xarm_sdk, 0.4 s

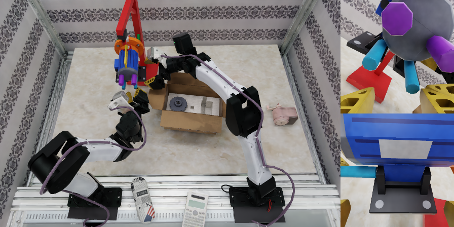R 434 107 217, 0 93 -36, 100 3 8, 92. L 347 154 204, 100 6 3, 3 -83 56, 42. Camera -169 3 956, 49 2 -87, 0 -100 -2
right.set_servo_cartesian([434.1, 106.6, 216.9, 167.2, -68.4, 103.8])
right.set_gripper_position(845)
left.set_servo_cartesian([346.8, 153.5, 204.3, 87.1, -55.8, 95.8])
left.set_gripper_position(387)

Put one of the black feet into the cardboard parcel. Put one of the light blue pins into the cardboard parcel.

right.set_servo_cartesian([439.7, 120.3, 206.0, 167.4, -68.5, 102.6])
right.set_gripper_position(850)
left.set_servo_cartesian([363.0, 146.9, 216.6, 84.7, -54.7, 96.3])
left.set_gripper_position(390)
